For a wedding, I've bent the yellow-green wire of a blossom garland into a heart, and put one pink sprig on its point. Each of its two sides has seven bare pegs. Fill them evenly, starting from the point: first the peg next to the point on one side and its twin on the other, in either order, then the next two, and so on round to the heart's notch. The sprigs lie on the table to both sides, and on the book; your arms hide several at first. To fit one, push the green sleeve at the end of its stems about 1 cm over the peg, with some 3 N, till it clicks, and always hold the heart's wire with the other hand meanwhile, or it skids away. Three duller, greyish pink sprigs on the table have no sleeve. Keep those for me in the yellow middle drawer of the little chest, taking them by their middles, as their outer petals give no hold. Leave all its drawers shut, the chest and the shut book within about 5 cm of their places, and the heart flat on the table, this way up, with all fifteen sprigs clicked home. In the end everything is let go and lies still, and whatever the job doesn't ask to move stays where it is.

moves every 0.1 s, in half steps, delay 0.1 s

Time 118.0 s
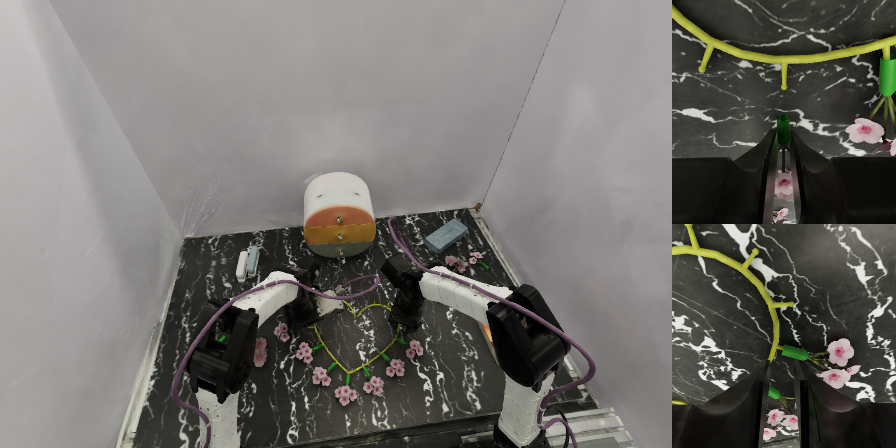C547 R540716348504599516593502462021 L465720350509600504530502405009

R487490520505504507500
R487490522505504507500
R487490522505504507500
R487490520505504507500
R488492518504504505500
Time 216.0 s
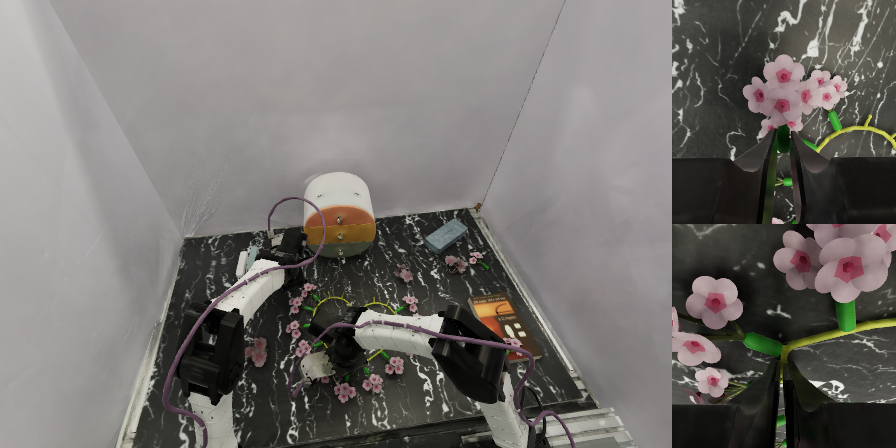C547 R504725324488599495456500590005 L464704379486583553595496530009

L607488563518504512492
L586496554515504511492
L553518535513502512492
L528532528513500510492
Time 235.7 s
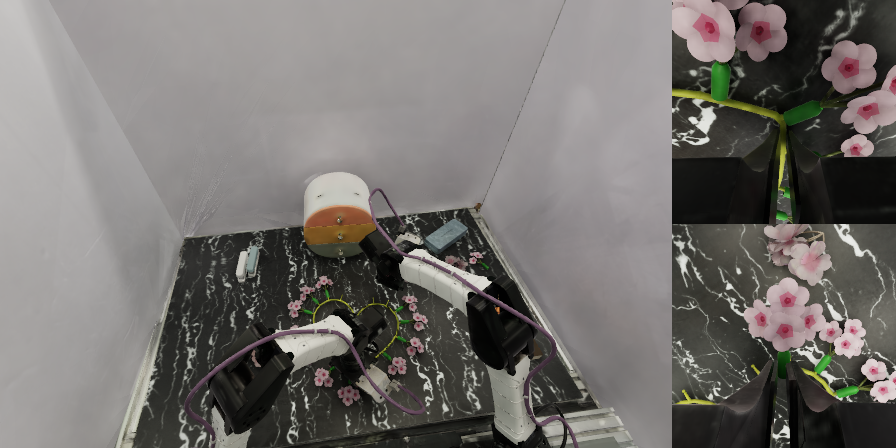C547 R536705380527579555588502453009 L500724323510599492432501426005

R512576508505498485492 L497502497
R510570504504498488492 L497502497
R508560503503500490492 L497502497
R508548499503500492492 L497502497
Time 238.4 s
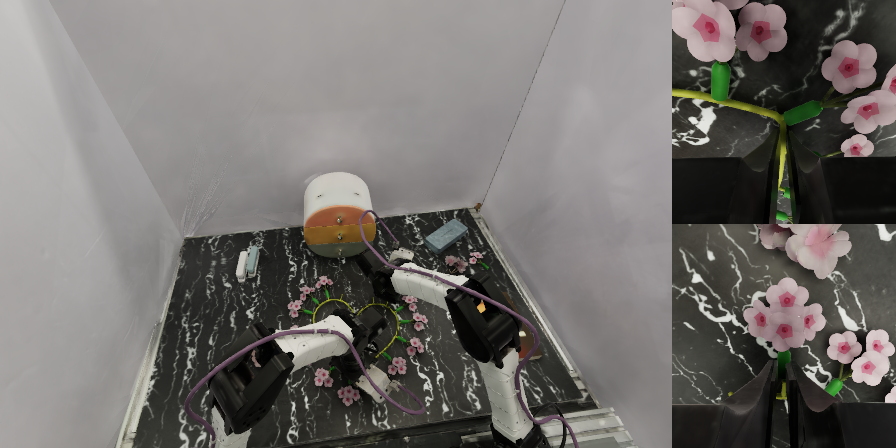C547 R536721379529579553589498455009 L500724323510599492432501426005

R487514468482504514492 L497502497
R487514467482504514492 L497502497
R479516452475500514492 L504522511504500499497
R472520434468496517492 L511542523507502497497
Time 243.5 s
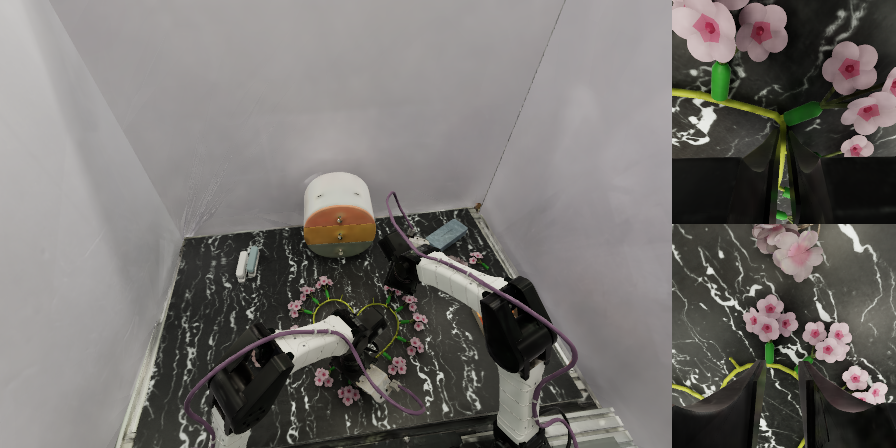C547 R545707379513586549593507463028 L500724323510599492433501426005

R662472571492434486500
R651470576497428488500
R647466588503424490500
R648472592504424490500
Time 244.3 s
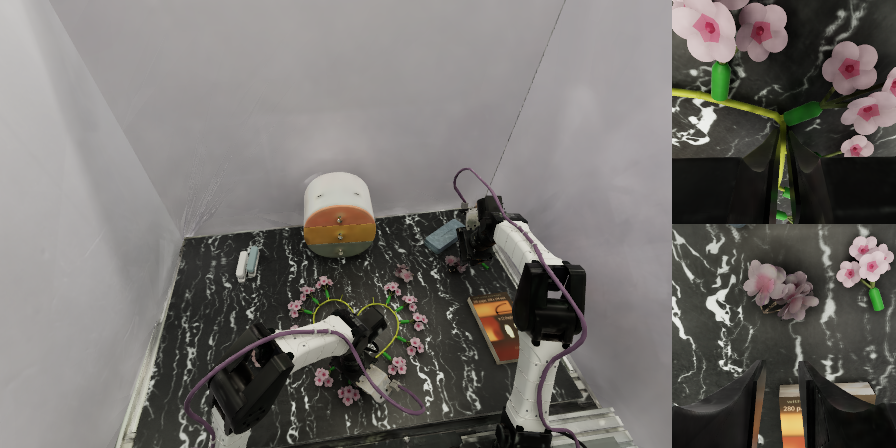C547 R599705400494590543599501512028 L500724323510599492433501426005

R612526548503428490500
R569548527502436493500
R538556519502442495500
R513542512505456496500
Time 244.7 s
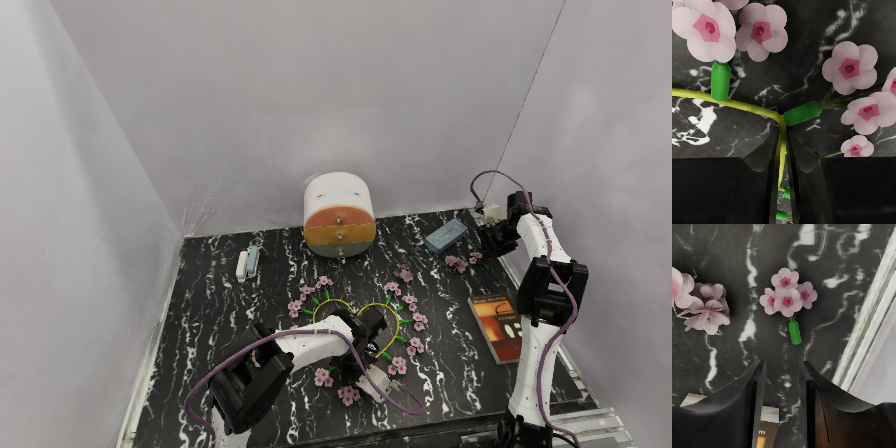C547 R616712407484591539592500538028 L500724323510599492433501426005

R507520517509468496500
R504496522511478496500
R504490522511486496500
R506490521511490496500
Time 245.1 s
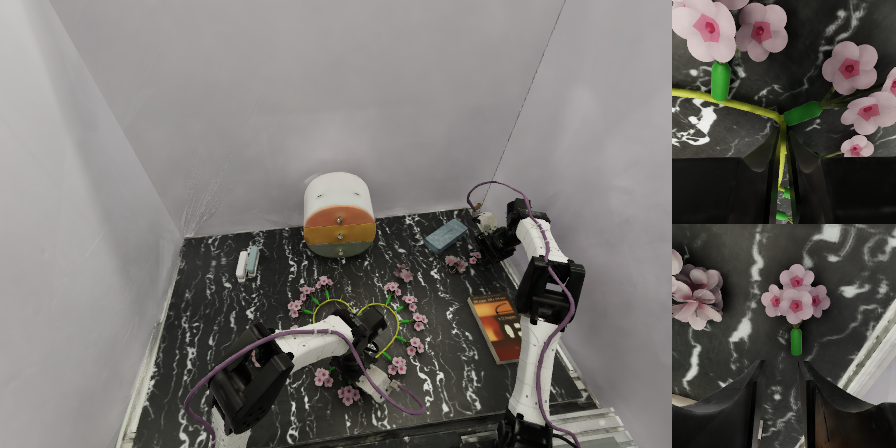C547 R616717406478591535586501550028 L500724323510599492433501426005

R508490520509492496500
R508490520509494496500
R508490520509494496500
R507490519509496496500
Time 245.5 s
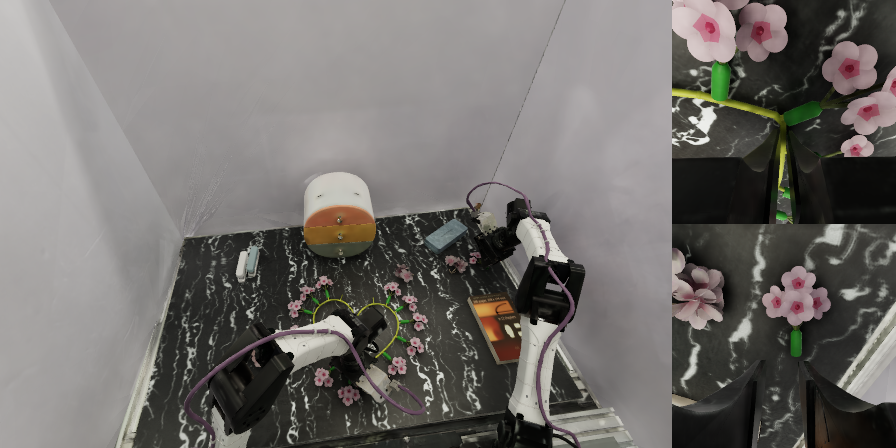C547 R616717406478591535585501552028 L500725323510599492433501426005

R507490517507496497500
R506492515507498497500
R504494511
R502498506
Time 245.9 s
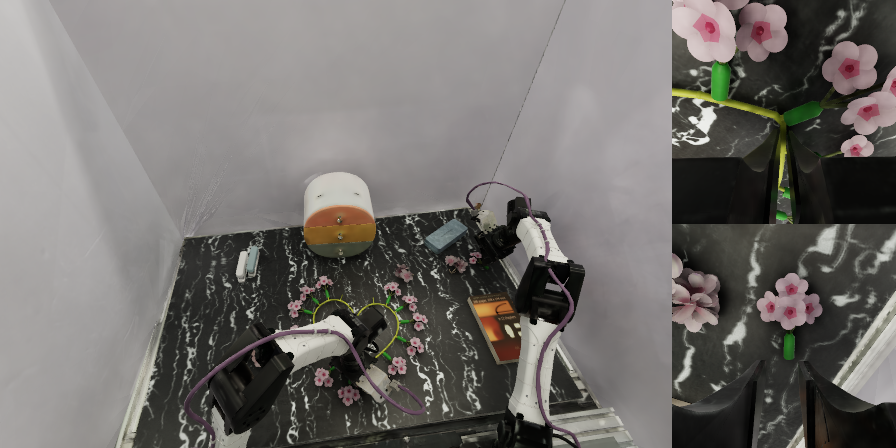C547 R617716408478590537584498554028 L500725323510599492433501426005

hold
hold
hold
hold
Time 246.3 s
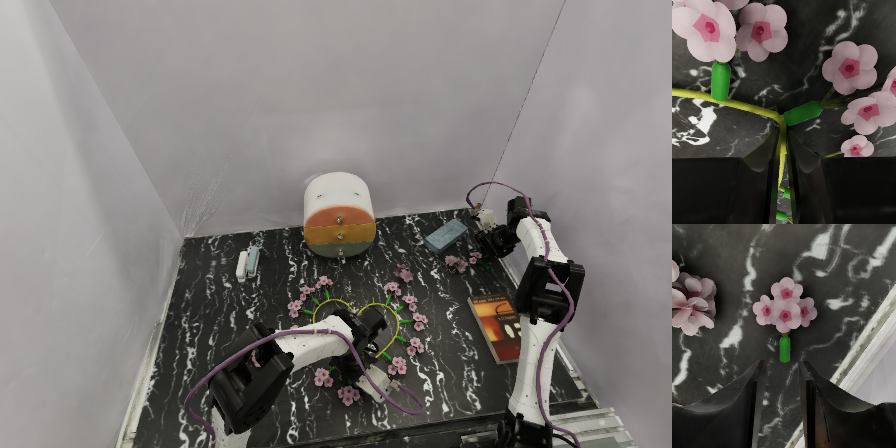C547 R617716409478590539584497554028 L500725323510599492433501426005

R500502496
R500502496
R500502496
R500502496
R500502496
R502510495496502501500
R505518496
R505530496494502502500
R505542496494502502500
R503548497492502501500
R503550497492502501500
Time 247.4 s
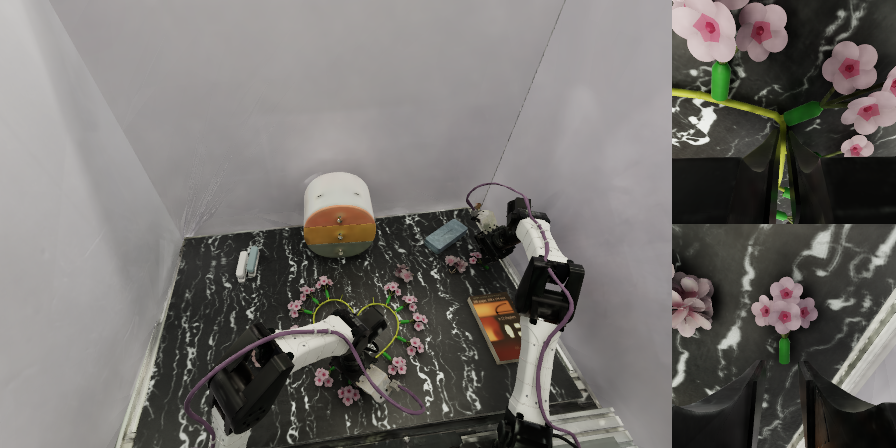C547 R617718409478590538584497554028 L500725323510599492433501426005

R502538499494502502500
R503526501
R503514503
R503510501
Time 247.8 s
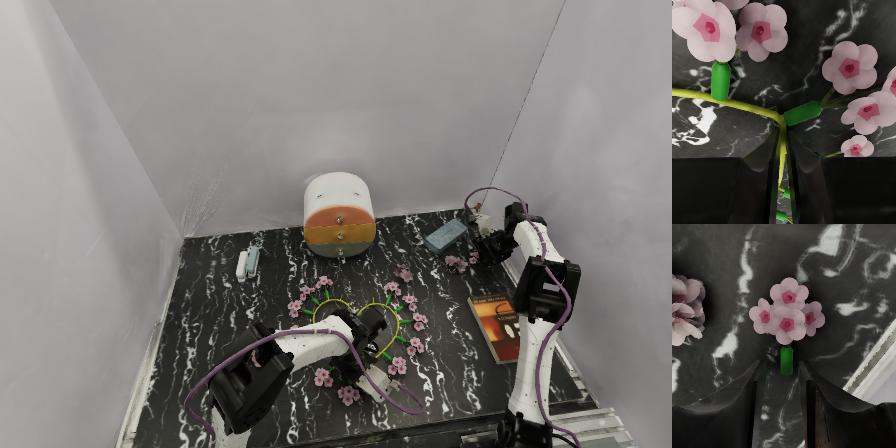C547 R617722409478591536584499554028 L500725323510599492433501426005

R502512499
R501512497
R501512497
R501512497
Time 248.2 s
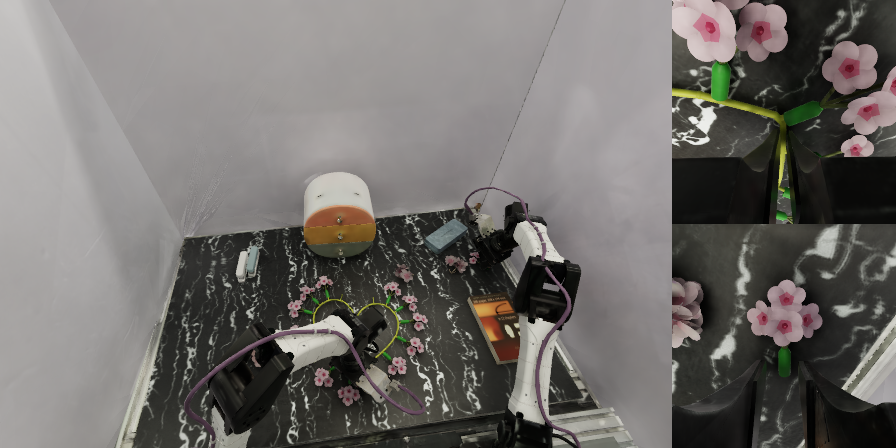C547 R617722409478590536584499554028 L500725323510599492433501426005

R501510497496502501472
R501506497498502501472
R502498499498502501483
R499496498498500501492
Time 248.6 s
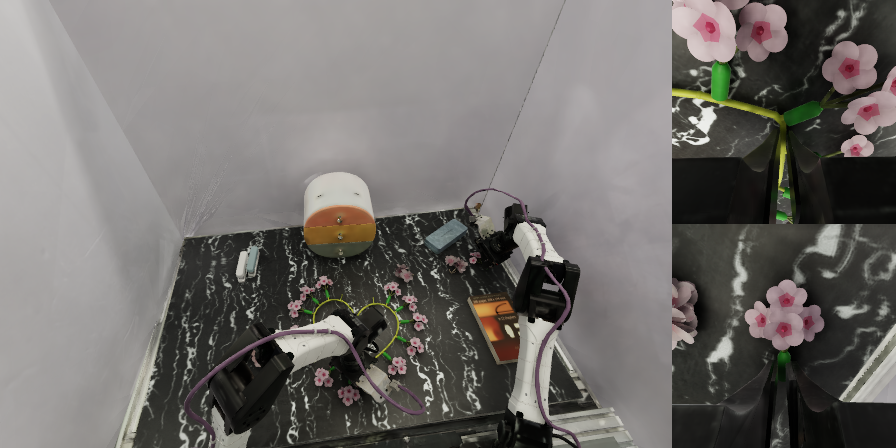C547 R618724409478591536584500554009 L500725323510599492433501426005

R499496498498500501492
R499496498500500500492
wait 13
R501482502502500499492
R500466504506500498492
R497428508513500495492
R494390511519502494492
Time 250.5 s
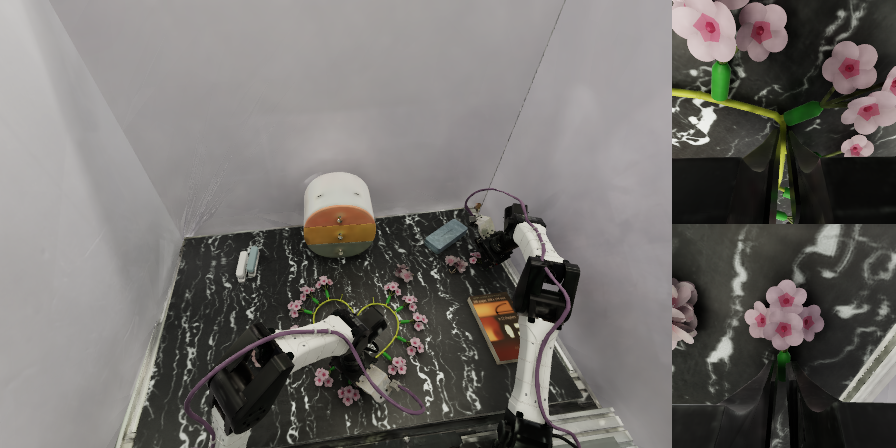C547 R618724409478591535584500553009 L500725323510599492433501426005

R461366500521508494492
R429350494524512495492
R384376479522518496492
R346404486525522497492
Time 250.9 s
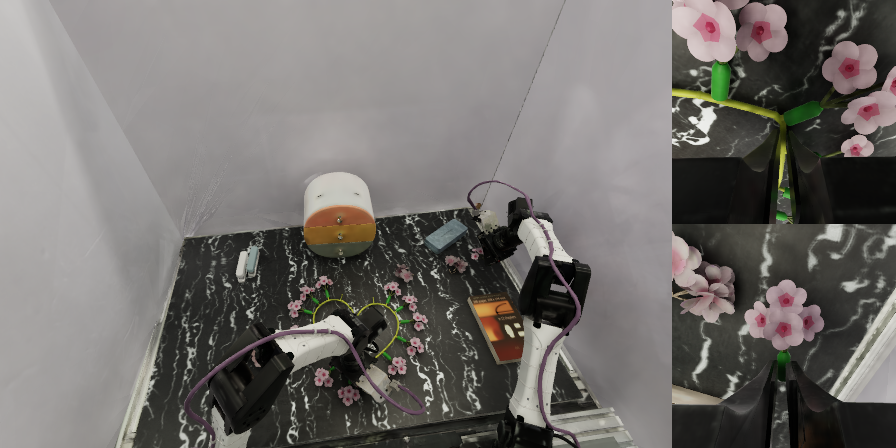C547 R613711404479590539587499549009 L500725323510599492433501426005

R328440489523526497492
R328460495523530499492
R339466501525534499492
R345466501528538500492
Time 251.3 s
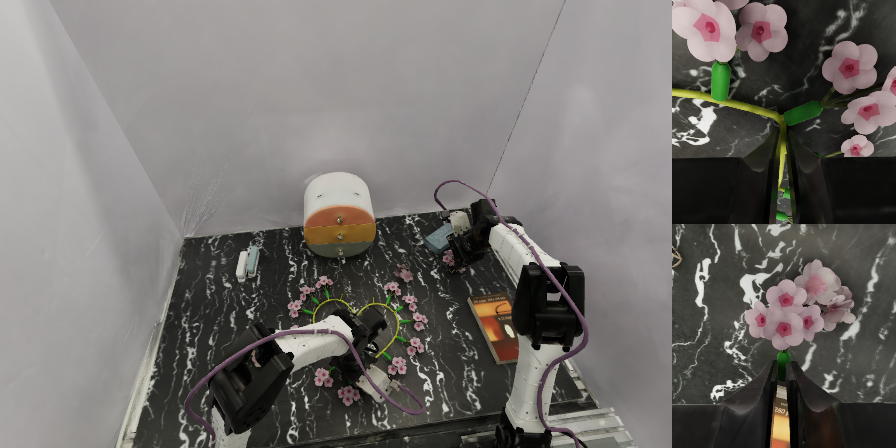C547 R584706395482589541590498544009 L500725323510599492433501426005

R344460504530538501492
R342456503532540505492
R337454502533540506492
R338456500533540506492
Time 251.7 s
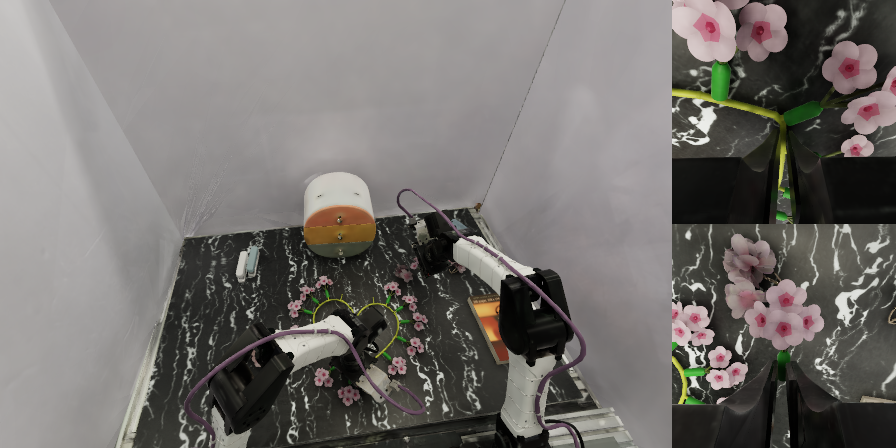C547 R558706389487588546594497534009 L500725323510599492433501426005

R347460499531540507492
R355464497529540508492
R378476507529538508492
R396490520527536509492
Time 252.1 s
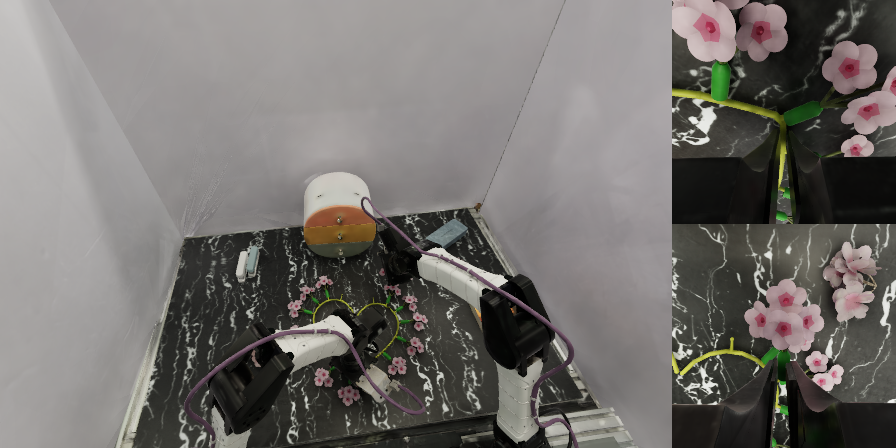C547 R533705382491584553597497523009 L500725323510599492433501426005

R435524530524532506492
R463548536521528505492
R482552542521522505492
R491556536519516503492
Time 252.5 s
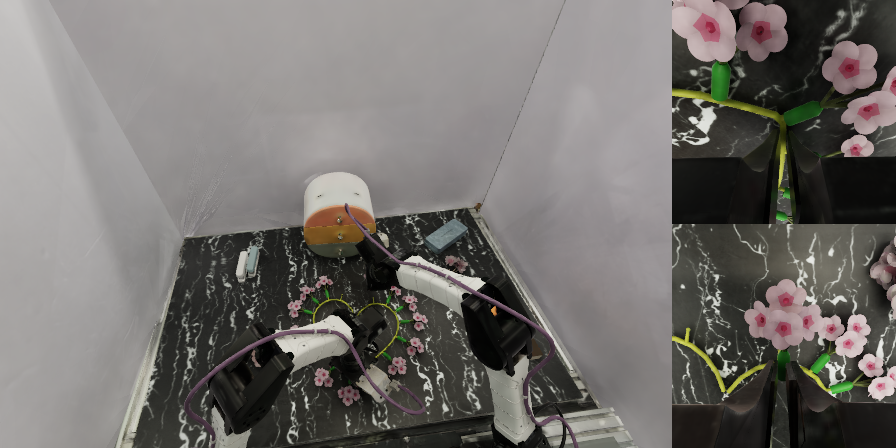C547 R523709381495582557599498511009 L500725323510599492433501426005

R491546532516510502492
R488534530515508500492
R488522529513506501492
R488514524513506499492
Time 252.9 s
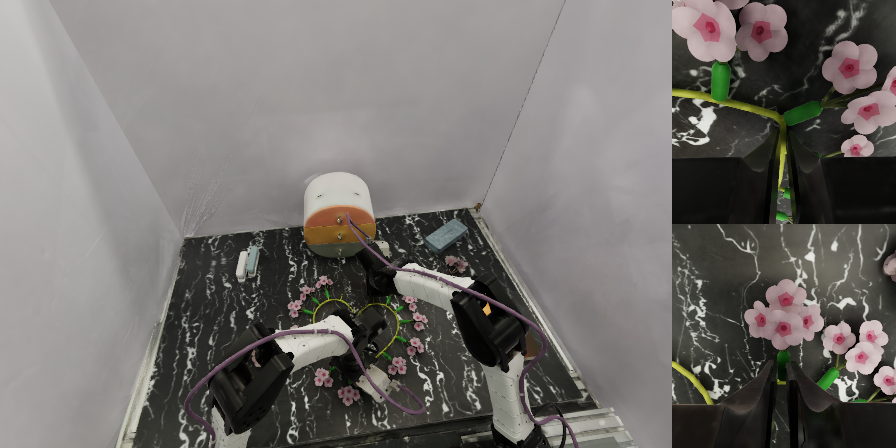C547 R523717381496581558600499508009 L500725323510599492433501426005

R491514521510504498492
R493516516510504498492
R493516516510504498492
R493512516510504498492
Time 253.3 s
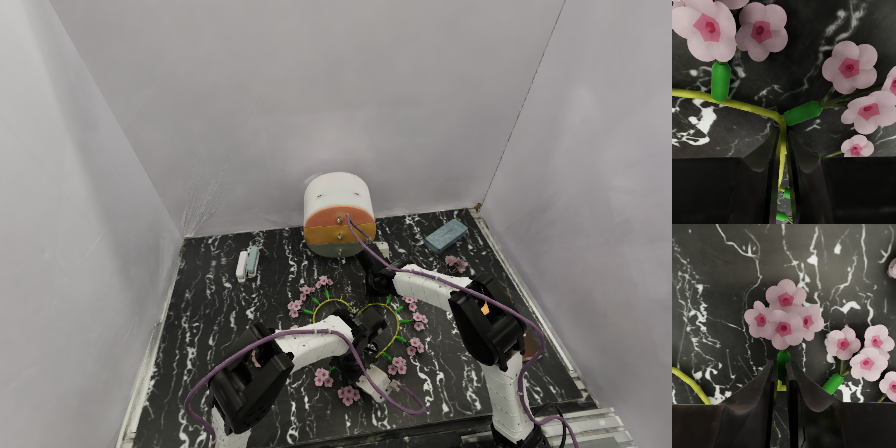C547 R523719382496581559600500507009 L500725323510599492433501426005

R491506521510504498492
R489502522510504498492
R491502521510504498492
R491502521510502498492
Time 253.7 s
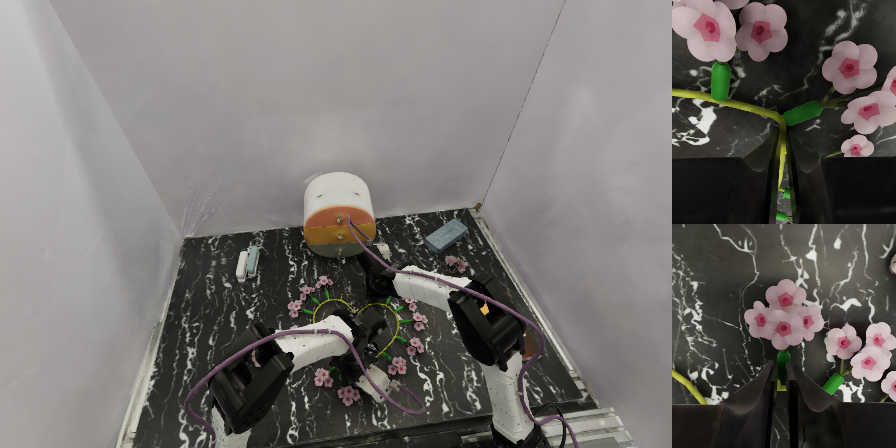C547 R523720381496581558600500506009 L500725323510599492433501426005

R490500519510502498492
R489494515508500499492
R490490513506500500492
R493488509
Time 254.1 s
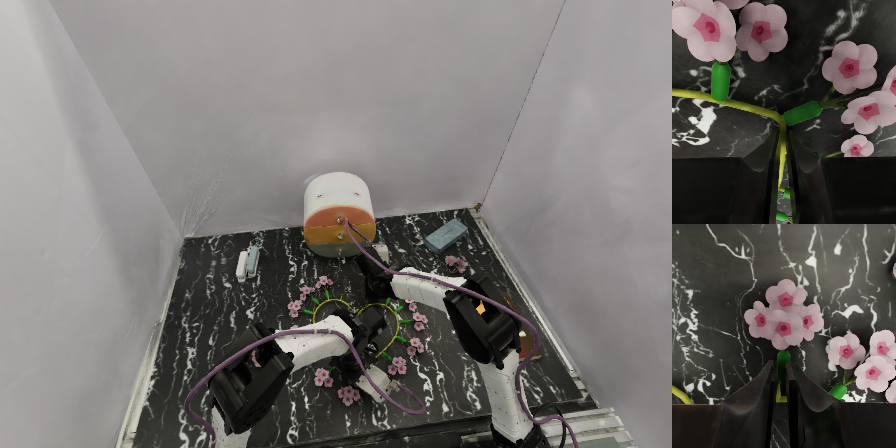C547 R523721383498580560600498505009 L500725323510599492433501426005

R496486510
R498492505
R499494503
hold
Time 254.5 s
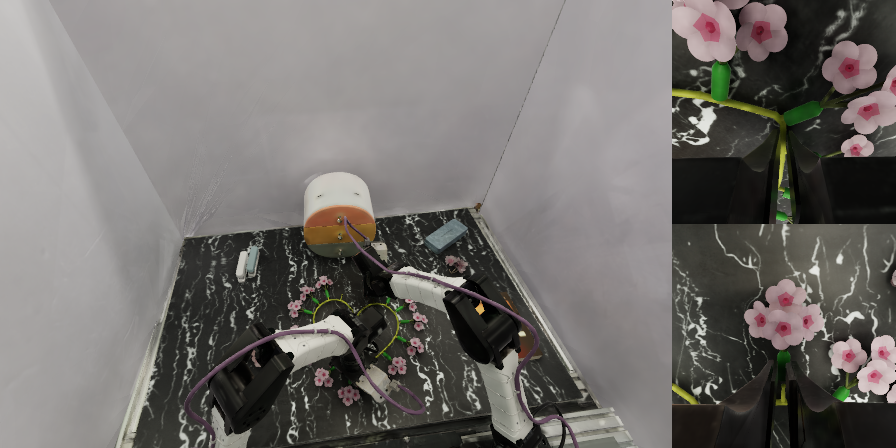C547 R522720384498579562600499505009 L500725323510599492433501426005

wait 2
R503502497
R503502497
R501508487492500501492
R500514474486502503492
R501516470484502504492
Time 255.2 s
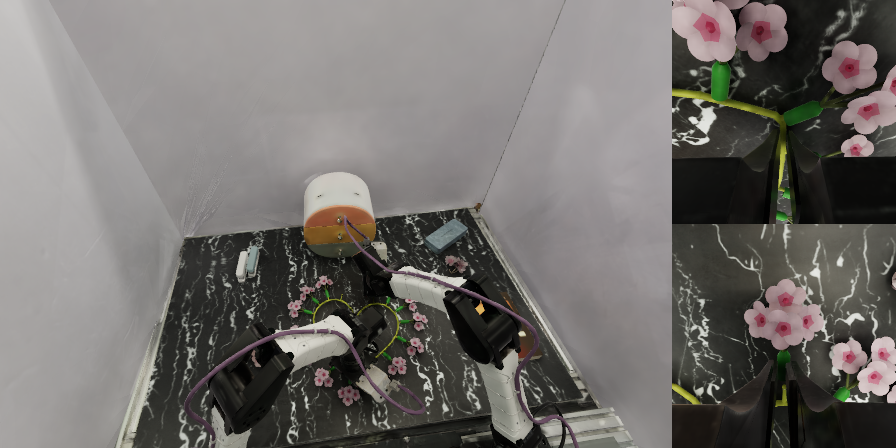C547 R522720384498578562600499505009 L500725323510599492433501426005

R500518468483502505492
R498516468483500505492
R500516468483500505492
R499516466482500503492
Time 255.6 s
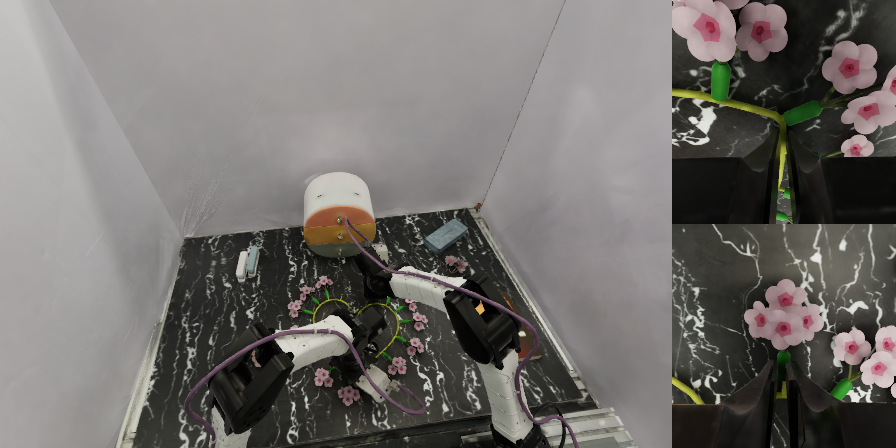C547 R522721382497581558600500505009 L500725323510599492433501426005

R499516466482500503492
R502522445473498502492 L498520512506498504497
R501530422463494500492 L495542526511496506497
R508542389449490497492 L504536552522492502496
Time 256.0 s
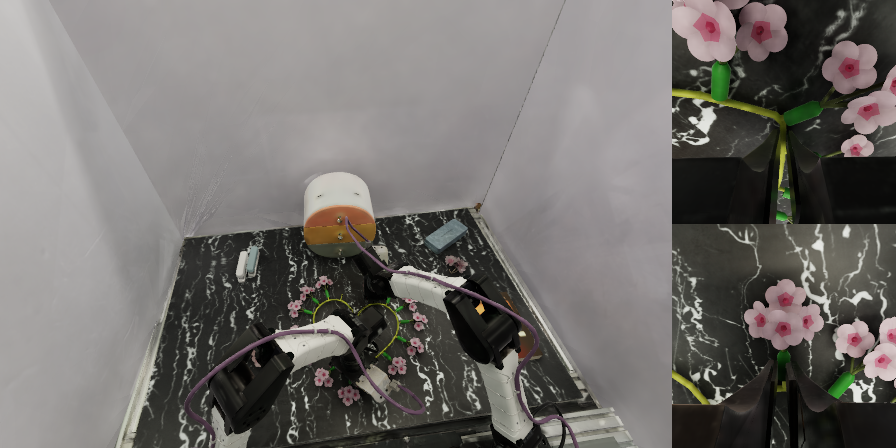C547 R522721380497583556600501504009 L500725323510599492433501426005

R513554359435488494492 L509532576534488499496
R514556352433486494492 L510530584538486498496
R515560341429486494492 L513528592542486496496
R513560344431486495492 L515528591542486496496
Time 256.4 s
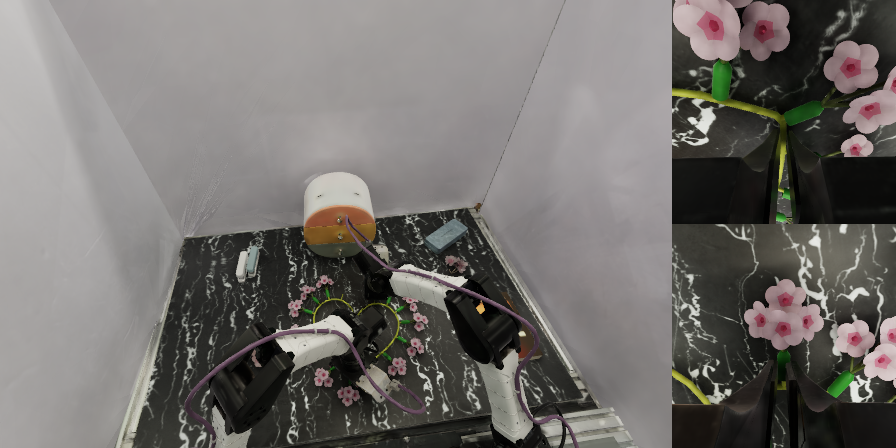C547 R523721379498584554600500504009 L500725323510599492433500426005

R511556354436488495492 L515528591542488496496
R508548379447488497492 L508532570532490500496
R505542403458490497492 L505536550522494502496
R502534424468492500492 L501536534517496504496
R499528444477492501492 L495538519509498505496
R497520460485494500492 L494536511505500507496
R496514474490496502492 L492532501500500506496
R497512482494496500492 L492524497
R499510492498498501492 L493518494500502504496
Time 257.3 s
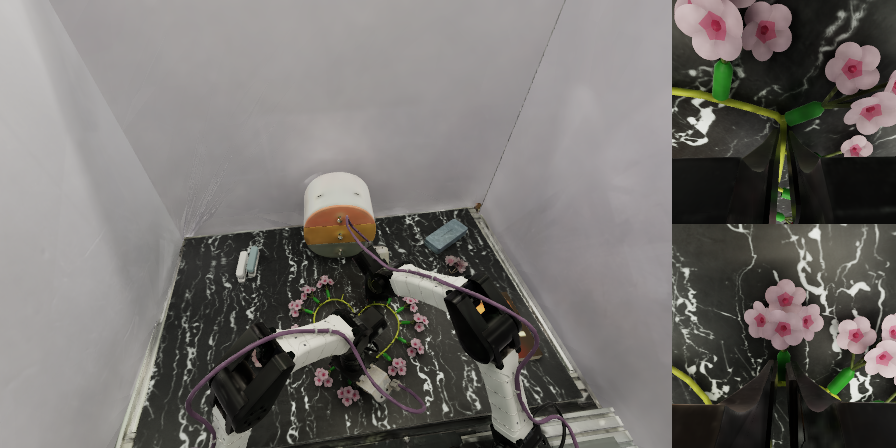C547 R523721379498585553600500504009 L500725323509599491433500426005

R498510494501498502492 L496508495499502503496
R497510497 L499500496500502500496
R497510497
R497510497
R497510497
R497510497
R497510497
R497510497
R497510497
R499510496
R500508494
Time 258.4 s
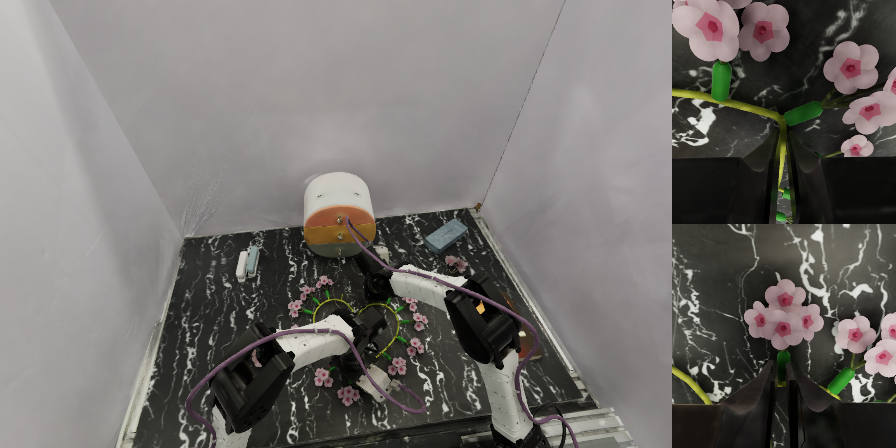C547 R523722379497584553600501504009 L500725323509599491433500426005

R500506494
R500504494
R500504494
R500504494
R502504493
R500504494
R502504495
R502504495
R502504495
R502504495
R502504493497500499514 L500496500502500499518
R502504493497500499514 L500492500502500499519
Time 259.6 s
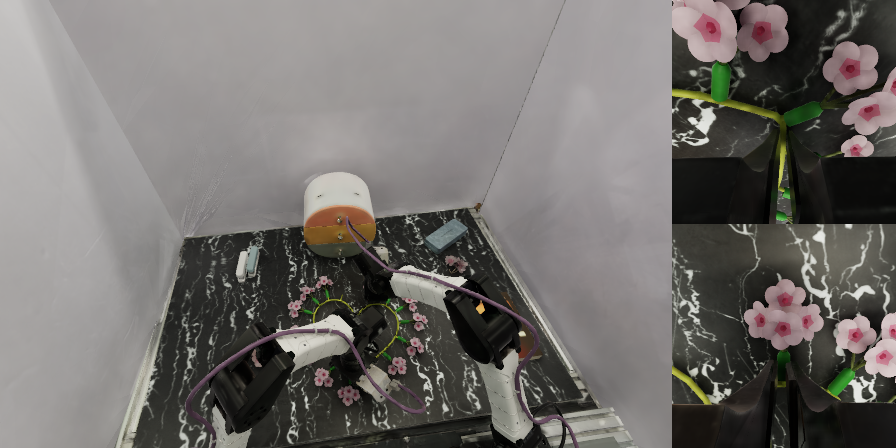C547 R522722379496584554600501505009 L500725323510599491433500426005

R501500491497500499513 L501484502502500499516
R500492496 L494476500
R498474501504502500500 L497460503506498498500
R497458503508502503500 L500444504509498494500
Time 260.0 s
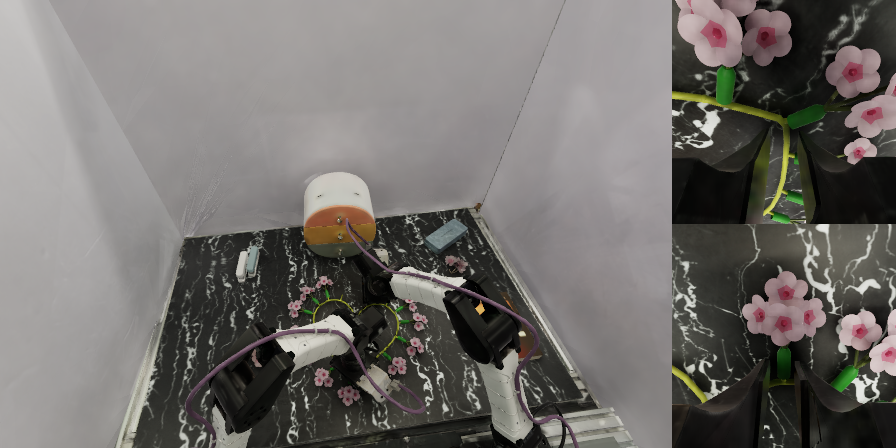C547 R522723378496585553600501505022 L501725323511599490432500427022

R500428504511498506500 L498410516519490488508
R500398504516496509500 L496376523530480484507
R528384483511474496500 L461364522532444489505
R556380463506454483500 L425370512530410499500
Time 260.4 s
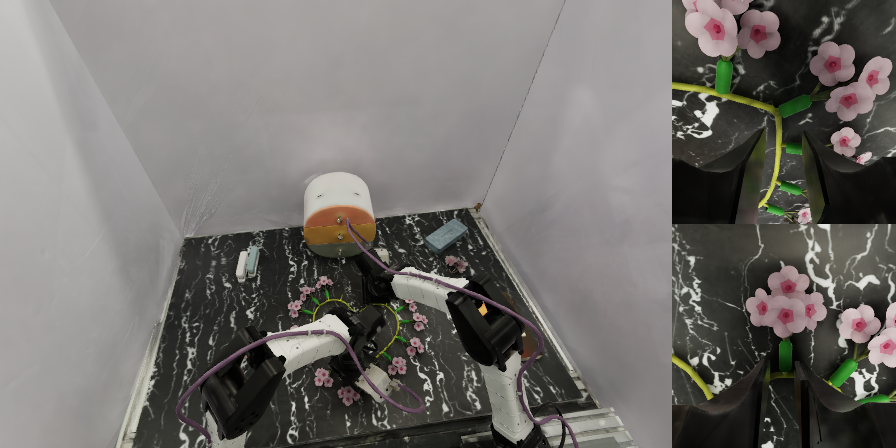C547 R522720377494584554600503508022 L501718321515598491434504425029

R581398416493424462500 L376406508525376509500
R590420380486400448500 L343436506521354515500
R569446348481384441500 L323456510526340511500
R538464326479376442500 L320460513533334506500
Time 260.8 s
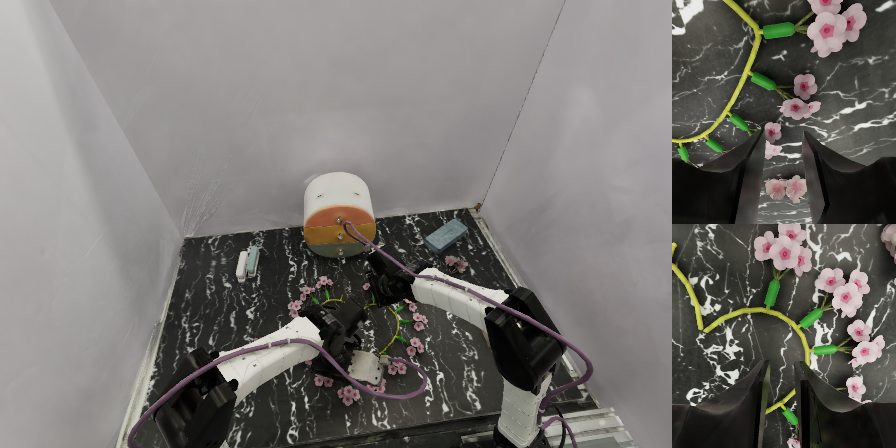C547 R530707366487586549591490541022 L486708319513599503478506403029

R502478316481370447500 L325460516540334499500
R479486311482366454500 L331458520547336494500
R459502338484366459500 L337462524555338487500
R445514367487366467500 L339464527561340485500
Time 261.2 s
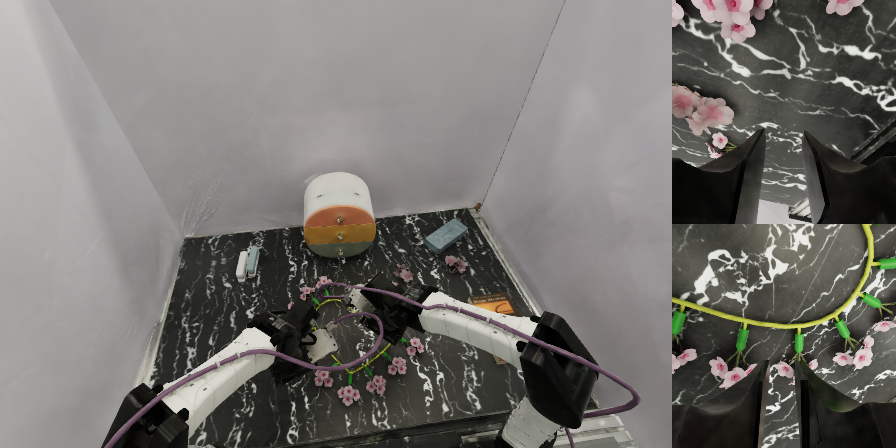C547 R527705338482593531543480588022 L458707315502599515552512415029

R429532414490378474500 L342468530563344479500
R422548445492388480500 L345470533567350478500
R428552477493410483500 L370486536566364476500
R422534499496424495500 L395500539564378477500
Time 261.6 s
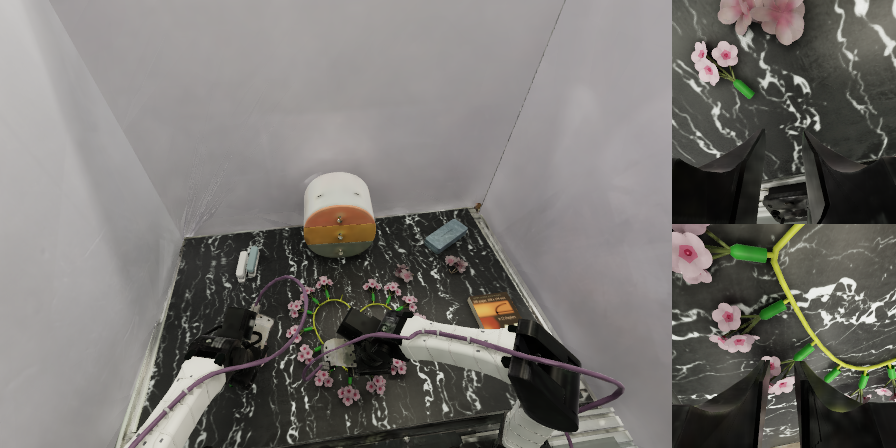C547 R517713322482598512483484597022 L434707312493595532597514479029

R429506511500444506500 L432510546559402481500
R438490512502460510500 L454512553558418483500
R459484510503474507500 L469500557552438490500
R469482508502484506500 L472486559548450496500
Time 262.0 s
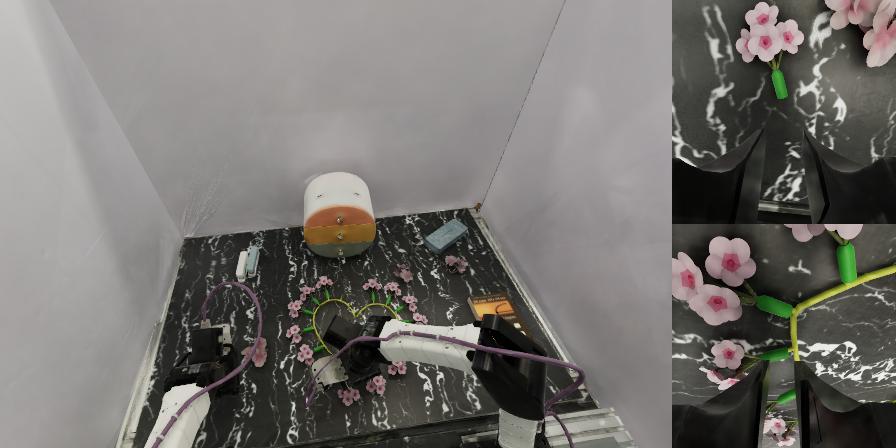C547 R510719322481598505457487589022 L426716310487591540597502526029

R477482507502492506500 L470468559540462503500
R481482507500496504500 L470462555535472508500
R483482507 L469460547530478510500
R483482507 L469462540526482511500
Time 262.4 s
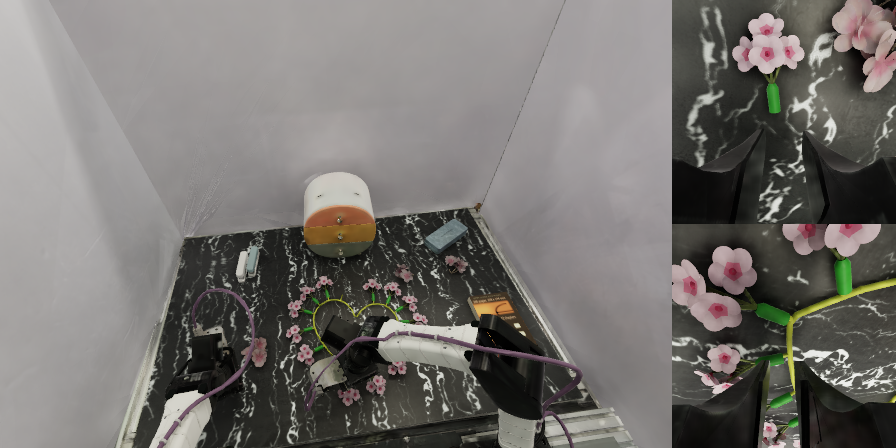C547 R508718322480598505453486587022 L427718313487588545593495537029

R489484504 L469464536524484512500
R498492501 L471464535522484513500
R507500497 L471468531520486513500
R509502496 L475476523513490512500
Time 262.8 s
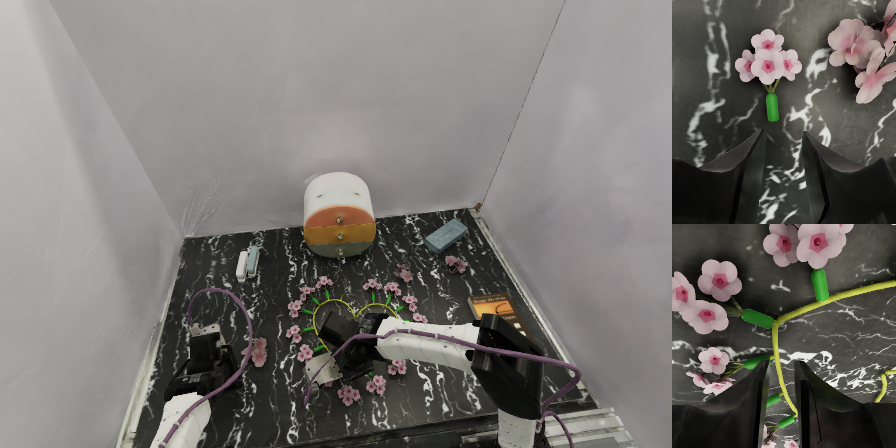C547 R505716323477597505453484587022 L426716315485585550591493540029

R508502499 L480484514508492510500
R504500500 L488490507503496507500
L493492505
L497494503
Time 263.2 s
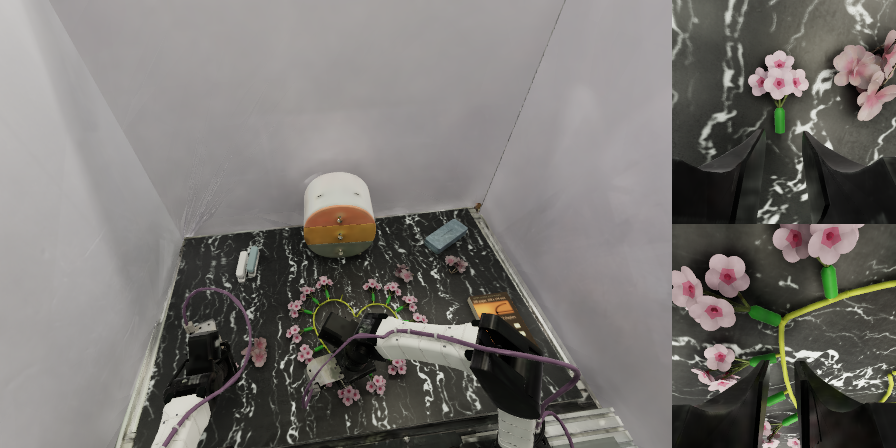C547 R506717322479598504453486587022 L423714317479582553590495544029

L501494504
L501494504
L503496503
hold
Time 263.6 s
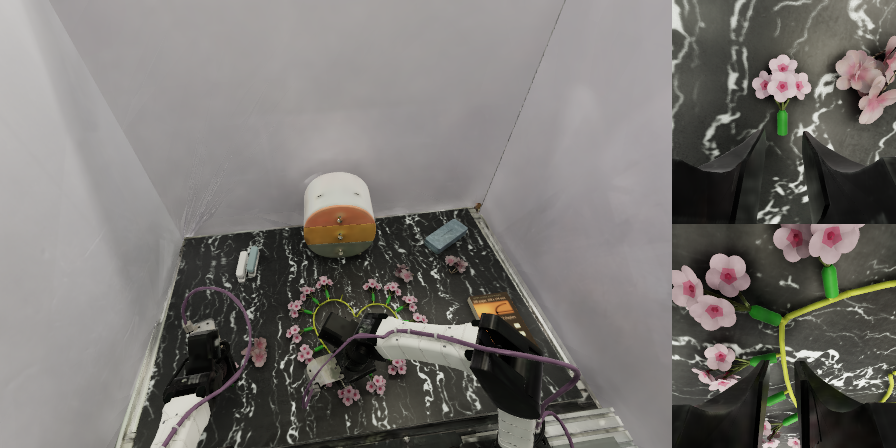C547 R506717322479598504453486587022 L423713318477581553590496544029

L503502497
L503504497
L503504497
L503504497
L503504497
L503504497
R496508501 L501518497492502497500
R496518500501500497500 L500532496488502496500
R496530500500500496500 L501546497481502495500
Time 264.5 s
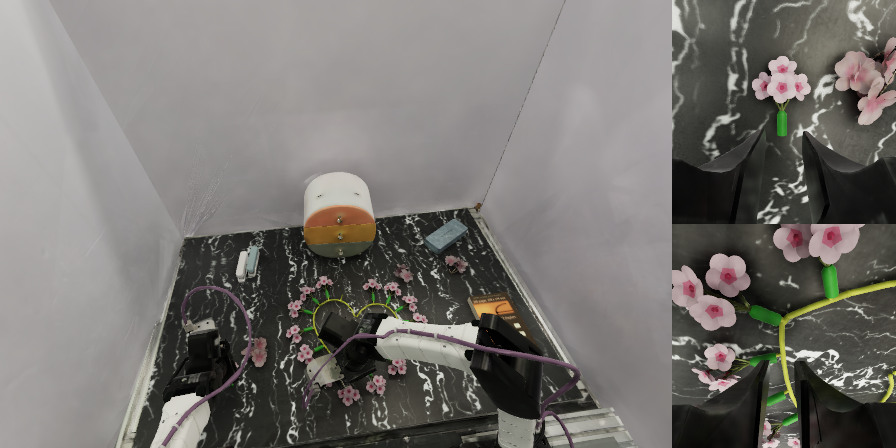C547 R506717322479598504453486587022 L423714317478582552590496544029

R494540502500500494500 L501548502483502496500
R495538504 L498542507486502497500
R493532505501500497500 L498534512490502497500
R491520506 L498520512
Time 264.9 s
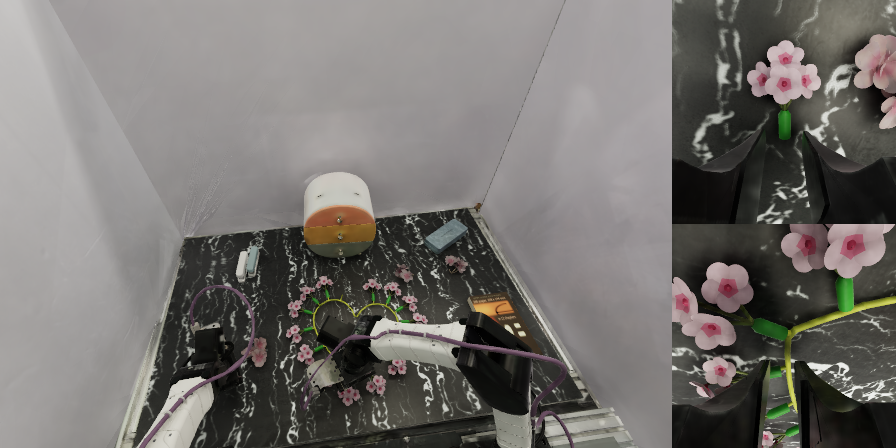C547 R507721322483599502452490587022 L423721316480588542590499544029

R493516503 L498508512
R494512502 L497498514
R494508502 L497500510
R496508501 L498500507
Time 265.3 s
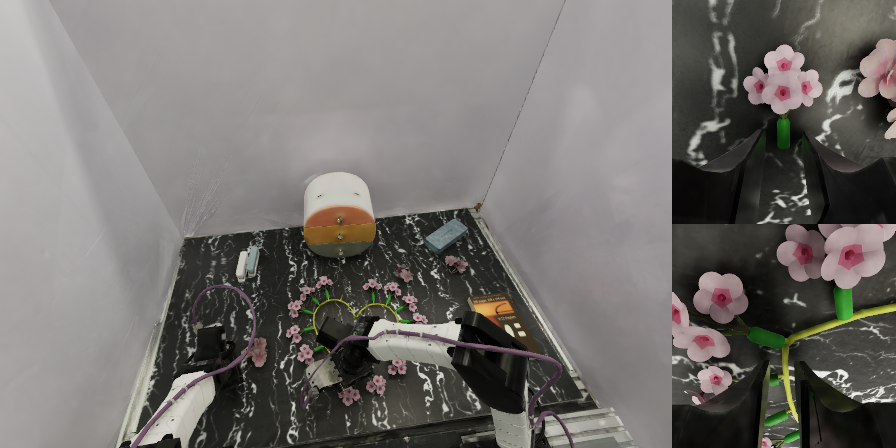C547 R506723322483598502452490587022 L423723317481590540590500544029

R498508501 L500500504
R498508501
R500506500
R502504499501500497478 L498502501500502500471
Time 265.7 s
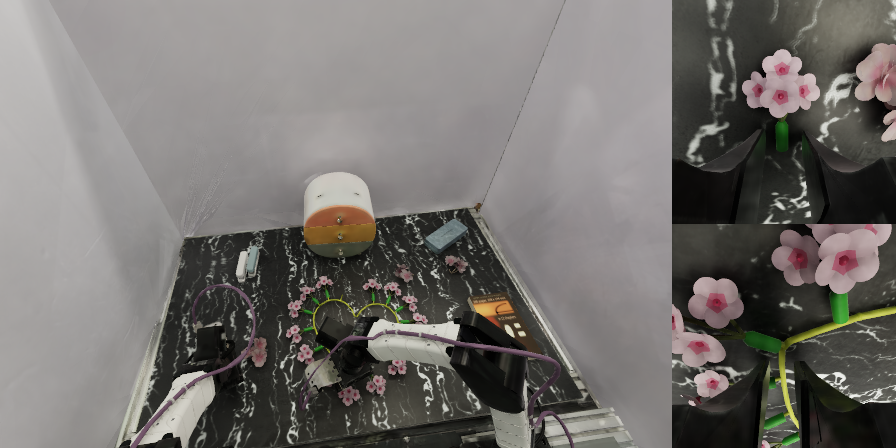C547 R505723323482598503452489587022 L423723318481589541590499544029

R504504499499500498478 L499502498500500500471
R504502499499500498488 L499502498498500501483
R506502498 L501502497498500501492
R506502498 L501502497498500501492
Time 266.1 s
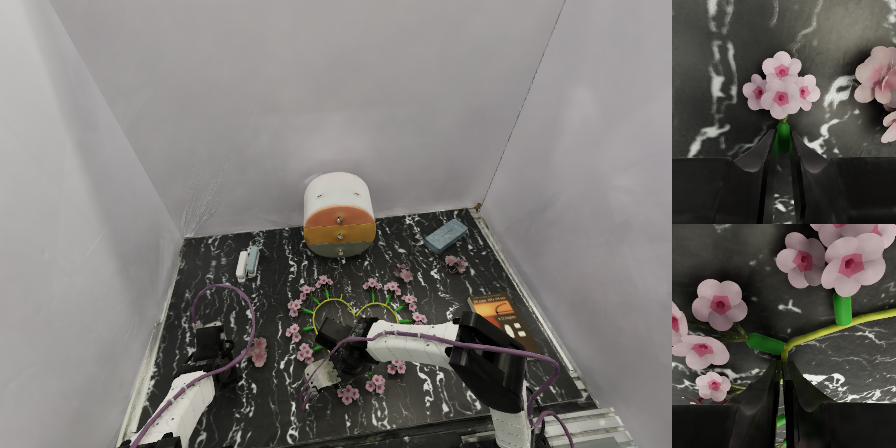C547 R505724323482598503452488587005 L423723318481589541590499543009

R506502498 L501502497498500501492
R506502498
R504502499
R504502499
R504502499 L499502496
R504502499
R504502499
R504502499
R504502499
R504502499
R504502499
R504502499
R504502499
R504502499
R504502499 L499486503507500502492
R504502499 L497470510516500502492
R504502499 L503428525532502505492
R504502499 L508392538548504507492
R504502499 L537382545539512506492
